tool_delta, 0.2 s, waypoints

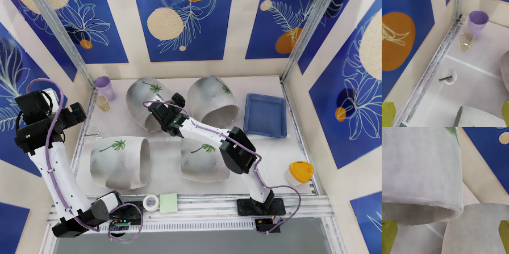R -113 794 586, -4 45 89, 64 -67 37, 92. L -459 605 402, -34 67 66, 89 0 46, 93. Camera 988, -2 86 50, 100 2 0

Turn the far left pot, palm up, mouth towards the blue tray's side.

R498507500498498500501 L500500500501500500500
